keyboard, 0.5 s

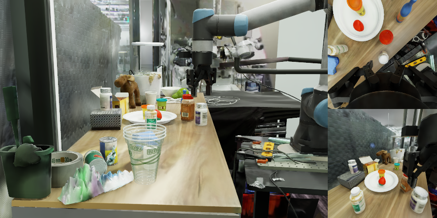R 141 185 1243, 0 100 0, 76 0 65, 70. Camera 307, 0 19 98, 100 0 0

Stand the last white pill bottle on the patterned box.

> f37
